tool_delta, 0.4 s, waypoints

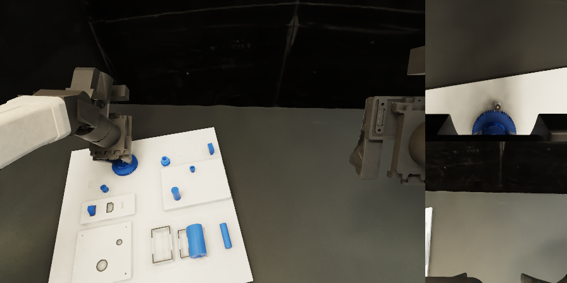R 238 322 196, 3 68 73, 100 0 -4, 73. L -238 509 323, -1 92 40, 100 0 3, 30. Camera 539, -3 80 60, 100 3 0

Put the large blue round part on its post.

R500500500500500500500 L504500495501502500523
